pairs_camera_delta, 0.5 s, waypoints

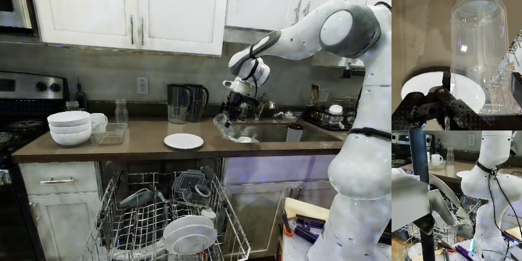R 137 -34 959, -42 89 20, 37 37 -85, 65. Camera 390, 6 -94 -33

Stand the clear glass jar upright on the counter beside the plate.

position x=-4 y=-15 z=+12 rotation rx=-9.5 ry=-5.0 rz=+24.0 grip=-40
